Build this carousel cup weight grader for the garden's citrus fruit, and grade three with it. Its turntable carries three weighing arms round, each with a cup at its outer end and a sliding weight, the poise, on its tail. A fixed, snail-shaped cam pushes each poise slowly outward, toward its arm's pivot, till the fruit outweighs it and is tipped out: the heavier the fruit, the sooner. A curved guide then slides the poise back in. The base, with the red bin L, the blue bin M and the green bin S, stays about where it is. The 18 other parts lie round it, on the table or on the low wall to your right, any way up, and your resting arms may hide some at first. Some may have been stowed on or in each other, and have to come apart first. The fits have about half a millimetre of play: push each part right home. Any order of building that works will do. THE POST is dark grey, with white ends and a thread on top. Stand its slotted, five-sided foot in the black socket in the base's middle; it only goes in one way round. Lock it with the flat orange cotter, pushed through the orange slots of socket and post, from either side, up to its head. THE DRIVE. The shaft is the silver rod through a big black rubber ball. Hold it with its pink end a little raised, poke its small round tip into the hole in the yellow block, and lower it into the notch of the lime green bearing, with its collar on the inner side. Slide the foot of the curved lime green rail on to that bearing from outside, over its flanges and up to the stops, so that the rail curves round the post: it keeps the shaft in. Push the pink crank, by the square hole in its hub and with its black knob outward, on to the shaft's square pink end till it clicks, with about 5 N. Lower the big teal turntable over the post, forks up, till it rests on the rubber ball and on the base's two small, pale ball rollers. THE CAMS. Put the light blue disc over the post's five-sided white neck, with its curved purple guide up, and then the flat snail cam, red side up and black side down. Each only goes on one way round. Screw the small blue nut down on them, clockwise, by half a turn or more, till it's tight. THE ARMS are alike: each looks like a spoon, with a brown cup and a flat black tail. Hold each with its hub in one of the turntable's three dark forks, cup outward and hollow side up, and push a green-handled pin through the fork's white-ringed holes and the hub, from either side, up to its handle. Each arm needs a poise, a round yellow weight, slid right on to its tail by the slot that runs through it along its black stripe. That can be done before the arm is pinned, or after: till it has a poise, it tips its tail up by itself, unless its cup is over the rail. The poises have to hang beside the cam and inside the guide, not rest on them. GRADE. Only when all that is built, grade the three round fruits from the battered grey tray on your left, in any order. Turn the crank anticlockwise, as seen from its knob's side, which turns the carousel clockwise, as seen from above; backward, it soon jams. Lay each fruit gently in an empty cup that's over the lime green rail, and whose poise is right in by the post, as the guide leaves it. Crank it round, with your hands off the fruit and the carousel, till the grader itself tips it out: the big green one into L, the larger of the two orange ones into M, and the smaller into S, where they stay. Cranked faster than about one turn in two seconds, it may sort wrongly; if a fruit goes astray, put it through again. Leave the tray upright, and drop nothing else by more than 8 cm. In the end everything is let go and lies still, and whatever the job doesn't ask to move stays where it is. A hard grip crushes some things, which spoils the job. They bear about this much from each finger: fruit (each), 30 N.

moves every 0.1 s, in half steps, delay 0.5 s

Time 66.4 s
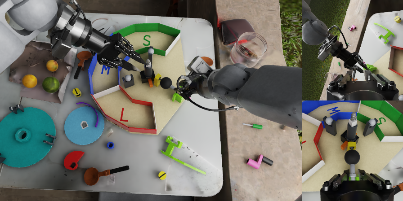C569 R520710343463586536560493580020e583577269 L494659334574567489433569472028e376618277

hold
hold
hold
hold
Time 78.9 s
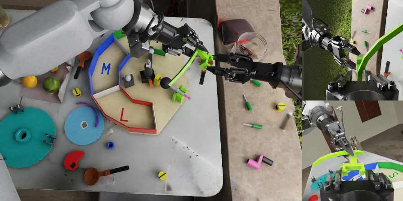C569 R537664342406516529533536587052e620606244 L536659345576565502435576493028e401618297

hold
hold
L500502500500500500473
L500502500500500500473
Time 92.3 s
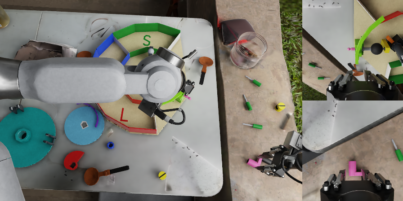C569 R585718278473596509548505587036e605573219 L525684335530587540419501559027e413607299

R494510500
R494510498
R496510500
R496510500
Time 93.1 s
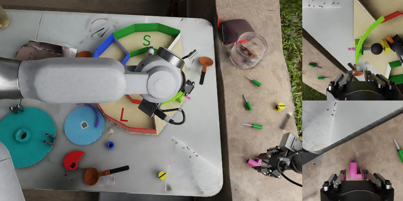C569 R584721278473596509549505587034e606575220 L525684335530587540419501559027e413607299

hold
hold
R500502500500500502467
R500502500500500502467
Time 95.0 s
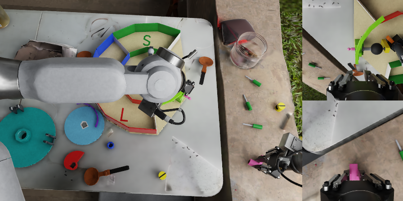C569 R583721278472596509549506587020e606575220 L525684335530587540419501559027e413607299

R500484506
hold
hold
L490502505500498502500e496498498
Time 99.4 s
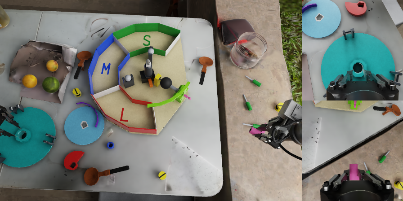C569 R577697302481595525553489584020e587559223 L387717303524596489458499409027e357607230

R401554525502500496490e469532591
R415548510500500498490e474530575
R436536503e481526553
R462524498e488516531
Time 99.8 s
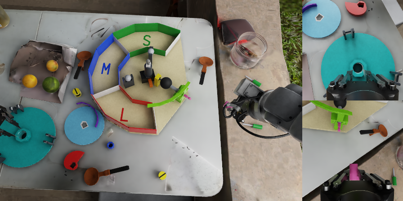C569 R560703324489592537556475579020e580560244 L387717303524596489458499409027e357607230

R486510499e495508514
hold
hold
hold
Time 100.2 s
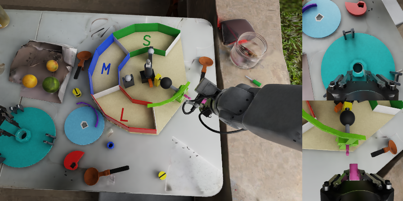C569 R541712330492592539556471578020e574565261 L387717303524596489458499409027e357607230

hold
R498502502504500500490
R494500504506500498490
R494502496
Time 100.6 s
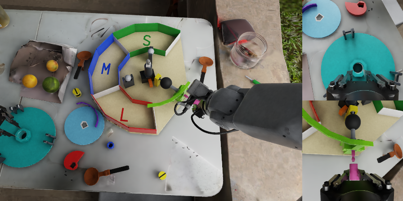C569 R538714330492592539556472578020e573567264 L387717303524596489458499409027e357607230

R496502494
R494502500
R490500503
R492500506
R492500506e512508505
R492502506e512510505
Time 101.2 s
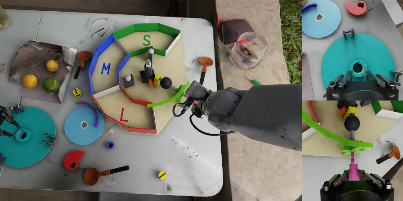C569 R538714331493591542556469577020e572567265 L387717303524596489458499409027e357607230

R490500507
R490500509
R487500511
R483498511
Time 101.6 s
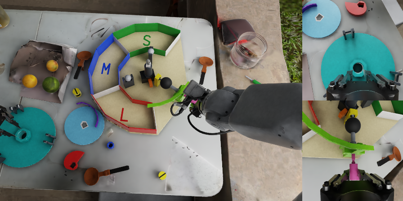C569 R536714331493591541556469577020e572567265 L387717303524596489458499409027e357607230

R492500506
R494500504e510508503
R492500506e510508505
R490500507
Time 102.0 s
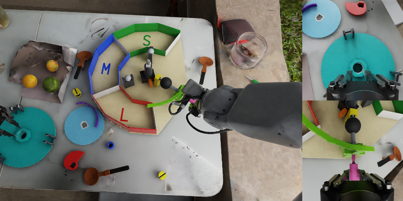C569 R535714332493591541556469577020e573568266 L387717303524596489458499409027e357607230

R488500509
R486500509
R500500500500500500490
hold
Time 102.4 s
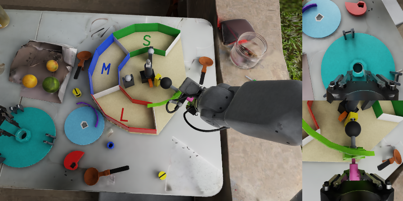C569 R534714333494591541556469577020e573569267 L387717303524596489458499409027e357607230

hold
hold
R500500500490504492490
R500498498481508483490
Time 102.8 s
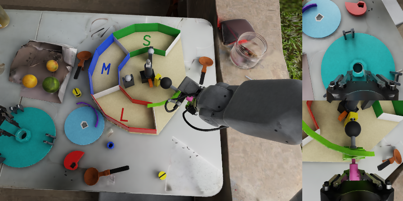C569 R534714333495591541556469577020e572569267 L387717303524596489458499409027e357607230

R500498502489504487490
R498500504
hold
hold
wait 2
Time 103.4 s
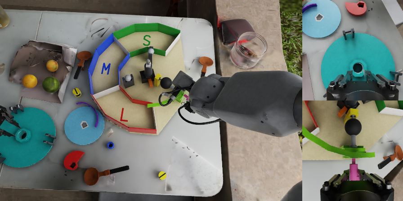C569 R534714333502594534556471577020e567568269 L387717303524596489458499409027e357607230

R500500498
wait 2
R498500502
R496500504
R494498504
R494498506
R492498506
R490498507
R488498509
R483498511e506508506
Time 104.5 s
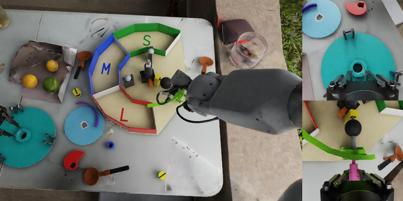C569 R533714333503594533556471578020e565568269 L387717303524596489458499409027e357607230

R481498513e506508508
R479500515
R485498511
R494498504
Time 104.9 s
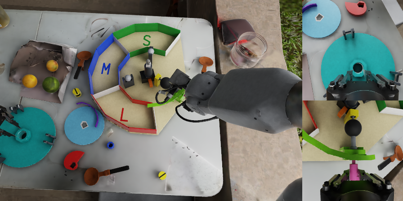C569 R533714333504595532556471577020e565568270 L387717303524596489458499409027e357607230

R494498504
R494498504
R494498504
R494498504
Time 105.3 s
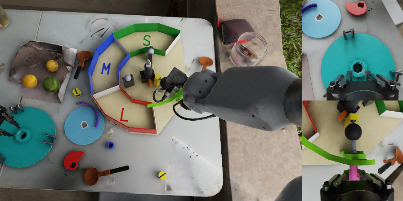C569 R531714334504594533556471577020e565569271 L387717303524596489458499409027e357607230

R494498504
R494498504
R494498506
R492498506
R492498506
R492498506
R492498506
R492498506
R492498506
R492498506
R492498506
R492498506
R492498506502498502514
R492498506502498502508
R492498506500500502506
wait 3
R503478488
R505454476
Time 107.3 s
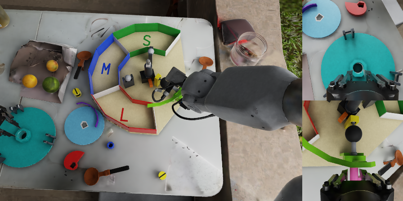C569 R530714335503594533556471578028e565569271 L387717303524596489458499409027e357607230

R503428486
R500418494e489454435
R500412504e479452431
R506412504
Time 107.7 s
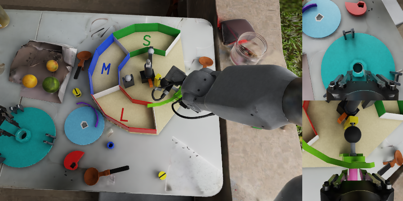C569 R530713335503594533556471578028e565568270 L387717303524596489458499409027e357607230

R504448506
R502482508e493492488
Re492496500
hold
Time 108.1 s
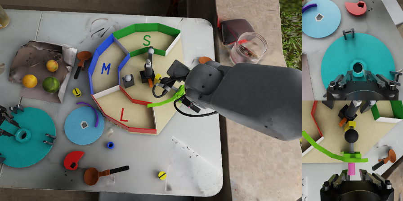C569 R530699332502595532556472578028e565561260 L387717303524596489458499409027e357607230

hold
hold
L500500500500500500532
L500500500500500500532
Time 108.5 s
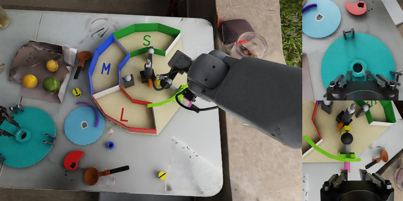C569 R531691332503594533556471578028e564557252 L387717303524596489458499409027e357607230

L500500500500500500522
L500500500500500500506
hold
hold
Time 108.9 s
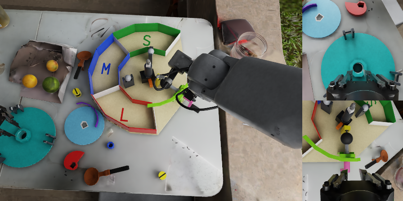C569 R531691333503594533556471578028e563557252 L387717303524596489458499409032e357607230

hold
L502510498
L504520496
L504516494
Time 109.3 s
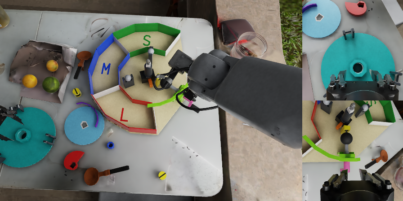C569 R531691333503594533556471578028e563557252 L387717303524596489458499409058e357608230

L506512496e506484508
L504512498e507482510
L500514492
L502514494
L502512496
L504510498
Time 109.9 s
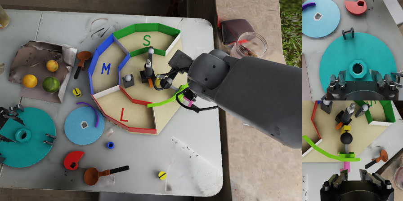C569 R531691333503594533556471578028e563557252 L387720303524596489458500409058e357608230

L504510498
L504506498
hold
hold
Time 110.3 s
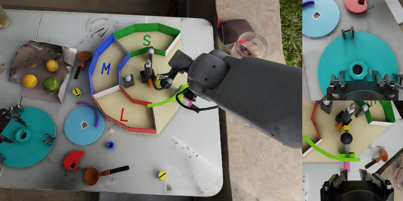C569 R531691333503594533556471578028e563557252 L387722302524596489458499409058e358607231

hold
hold
L500500500502500502460
L500500500502500502460
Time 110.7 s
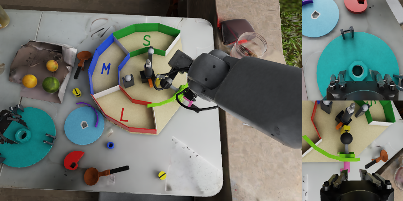C569 R531691333503594533556471578028e563557252 L388723302524596488458499409058e357608232

L500500498500500500460
L500500500500500500460
L500500500500500500460
L500500500500500500460
hold
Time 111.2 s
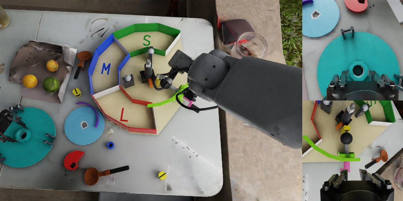C569 R531691333503594533556471578028e563557252 L388723302523597489458500409047e357607232

hold
hold
hold
L500466500
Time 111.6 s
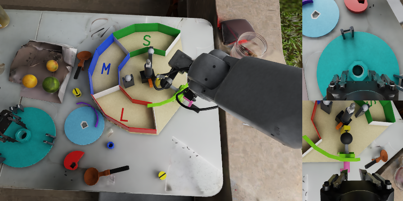C569 R531691333503594533556471578028e563557252 L388723302523597489458500409046e357607231

L500434500
L497412510
L497412510
L498414508e533428490
L498414506e538420494
L492448506
L492482506
L496498502
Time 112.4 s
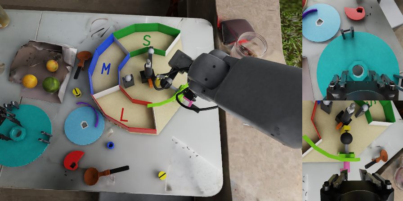C569 R531691333503594533556471578028e563557252 L388711301524596488458499409046e359601228

L498496502
L498496504
L498496504
L498496504
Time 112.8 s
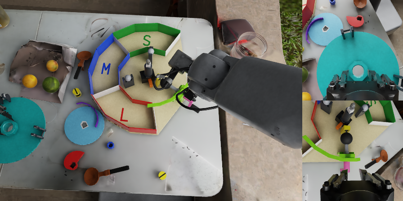C569 R531691333503594533556471578028e563557252 L388699302523597489458500409046e364591227

L500496502
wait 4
L497494510502498502490e504496504
L490478534504492506490e513480517
L487456567505484514490e528462535
L493434602509480520490e543448556
L516420629513480521490e560442577
L552420653515482519490e575444598
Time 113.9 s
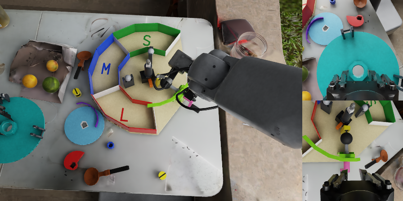C569 R531691333503594533556471578028e563557252 L388698302523597489458500409046e365590228

L602428665515484517490e588456619
L658448664514488509490e599474633
L713474649510494501490e607496640
L750504621502498494490e613520642
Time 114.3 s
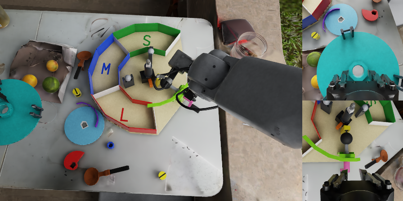C569 R531691333503594533556471578028e563557252 L387688317514599496470500405046e372583236

L776530582497500486490e613540634
L778544540491500480490e606554616
L760548505487500477490e595560595
L721542485485500479490e580560574
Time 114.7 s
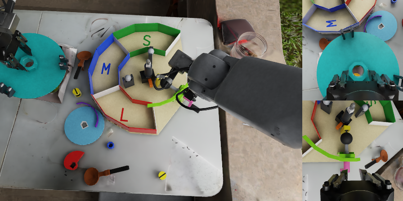C569 R531691333503594533556471578028e563557252 L412675350505600507482508402046e390575259

L663532478487500485490e561550553
L595518485491500490490e535532530
L534506498e511514511
L502500506
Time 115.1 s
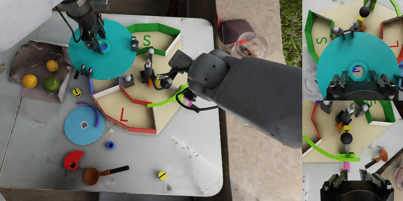C569 R531691333503594533556471578028e563557252 L467680363515599503484506401046e412581284

L496500506
L496500504
L496500504
L496500504
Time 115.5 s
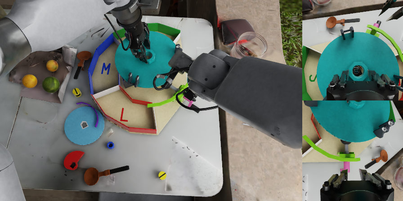C569 R531691333503594533556471578028e563557252 L497686359525597495483499401046e424590294

L496500504
hold
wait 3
L500502500
L502506500
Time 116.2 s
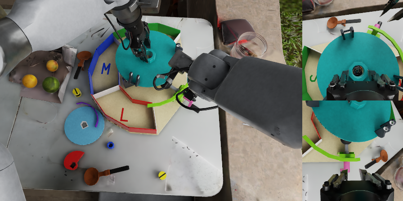C569 R531691333503594533556471578028e563557252 L497686360525597495484499401046e424590294

L502504500
hold
L502504498
L502510498
L502512498
L502510496
L502508496
L502510496
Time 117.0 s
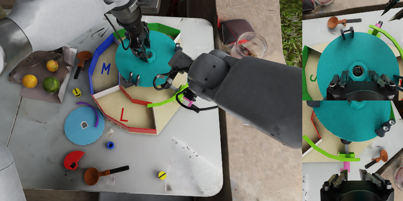C569 R531691333503594533556471578028e563557252 L497686360525597495484499401046e424591294

L500512498
L500510498
L502510498
L502510496
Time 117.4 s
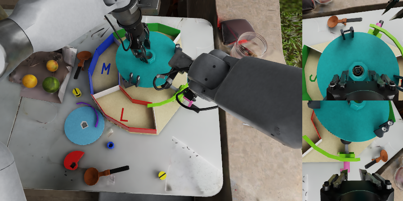C569 R531691333503594533556471578028e563557252 L497688360525597495484499401046e424591295

L502512496
L500508496
L500508498
L500510498
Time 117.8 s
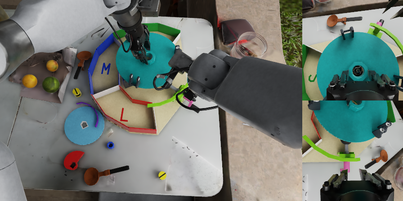C569 R531691333503594533556471578028e563557252 L497690360525597495484499401046e424592295

L500512498
L500508496
L502508498e492510504
L502510498e492512504
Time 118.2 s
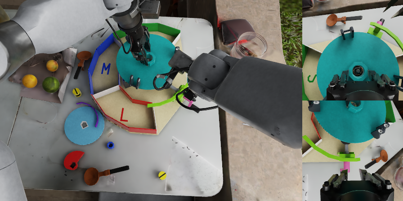C569 R531691333503594533556471578028e563557252 L497691360525597495484499401046e424593295

L504510496
L504506496
L504506496
L504508496
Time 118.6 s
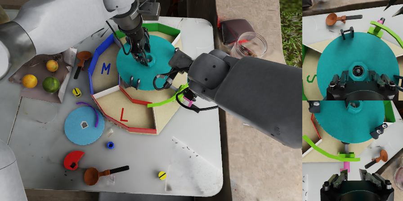C569 R531691333503594533556471578028e563557252 L497693360525597495484499401046e424593296

L504510496
L504506496
L504506496
L504508498
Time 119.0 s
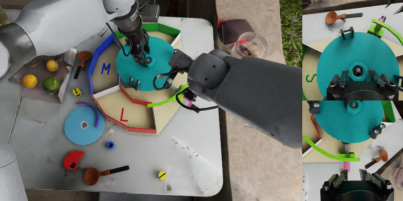C569 R531691333503594533556471578028e563557252 L496695360525597495484499401046e423595297

L504510498
L502508496
L502508498
L502510498
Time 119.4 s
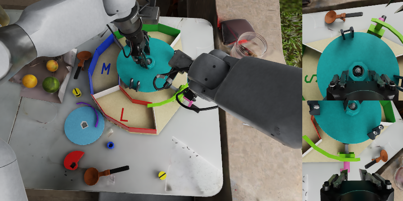C569 R531691333503594533556471578028e563557252 L497697360525597495485499401046e423596297

L502512498
L502508498
L502508498
L502510498
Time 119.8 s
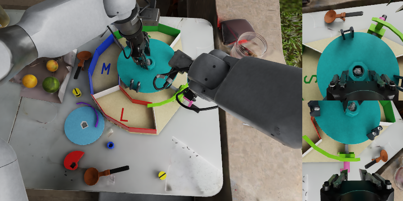C569 R531691333503594533556471578028e563557252 L497698360525597495484499401046e423597297

L500512498
L500508496
L502508496
L502510498
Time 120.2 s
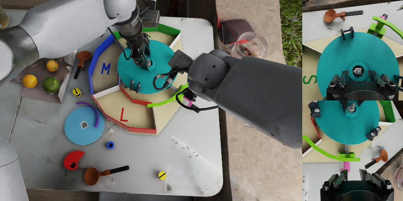C569 R531691333503594533556471578028e563557252 L497700360525597495484499401046e423598298

L500512498
L500508498
L502508498
L502510498
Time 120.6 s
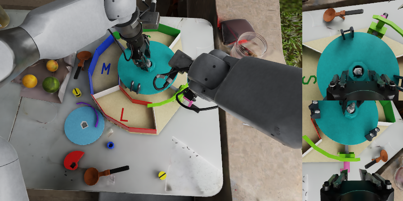C569 R531691333503594533556471578028e563557252 L497701360525597495484499401046e423599298

L502512498
L502508498e494510504
L500504498e494508502
L500504496
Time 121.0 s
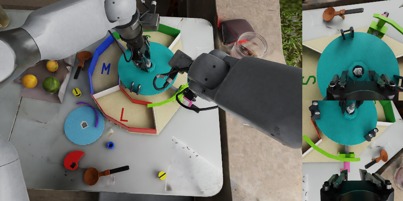C569 R531691333503594533556471578028e563557252 L497703360525597495484499401046e423599298

L500504496
L500504498
L500504498
L500504498
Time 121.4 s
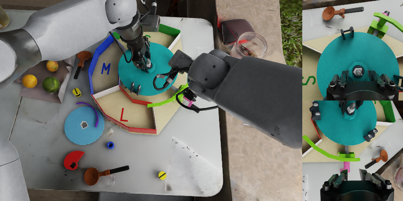C569 R531691333503594533556471578028e563557252 L497704360525597495484499401046e422600299

L500504498
L500504498
L500504498
L500502498500500500514
L500502498500500500508
L500502498500500500506
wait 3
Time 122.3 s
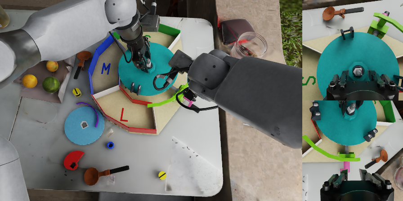C569 R531691333503594533556471578028e563557252 L497704360525597495484499401046e422601299

L494472502
L488446505
L490422509
L498414506
L502408504
L504408504
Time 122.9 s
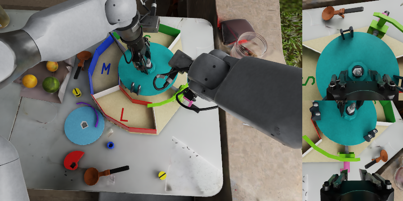C569 R531691333503594533556471578028e563557252 L497704359525597495484499401054e422600299

L504444504
L506480504
hold
hold
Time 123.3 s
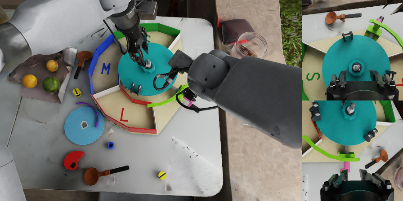C569 R531691333503594533556471578028e563557252 L495690360525597495484499401054e421594296

hold
hold
hold
hold
